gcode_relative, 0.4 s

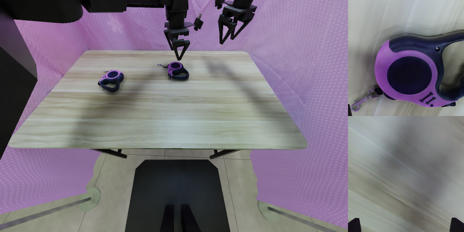R 701 -202 139, 0 0 -100, 58 -81 0, 67. L 686 13 91, 0 -1 -100, -95 -32 0, 86. Base. Camera 219 23 327, 50 0 -87, 0 -100 0

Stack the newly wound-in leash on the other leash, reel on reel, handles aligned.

T1 G91 G1 X0.0 Y0.0 Z0.0 A0.0 B0.0 C0.0 S67.5
T2 G91 G1 X1.7 Y0.1 Z-6.5 A-0.3 B0.0 C0.9 S87.4
